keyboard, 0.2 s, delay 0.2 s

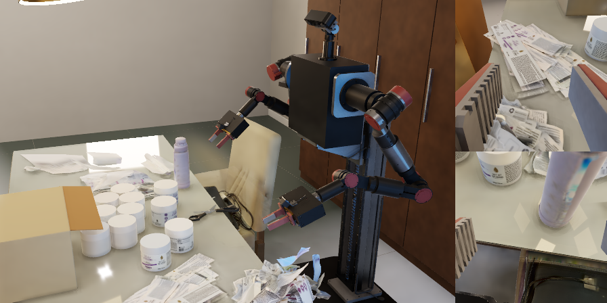R -55 730 2122, -68 65 -32, -48 -7 88, 70. L 128 728 1355, -89 37 -28, -30 0 95, 36. Camera 941, 0 34 94, 100 0 0

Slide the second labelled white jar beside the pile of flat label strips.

R> a11 r13 s10 i4 q14 l2 L> a25 f6 w12 e4 l2 x36
